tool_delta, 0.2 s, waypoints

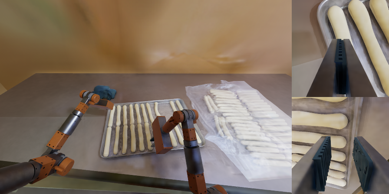R 37 617 358, -29 94 17, 11 21 -97, 23. L -295 628 650, 12 85 51, 97 0 -23, 0. Base. Camera 730, 0 63 78, 100 0 0

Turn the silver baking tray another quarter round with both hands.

R510490505499501489499 L500500500500501500500 B500500500
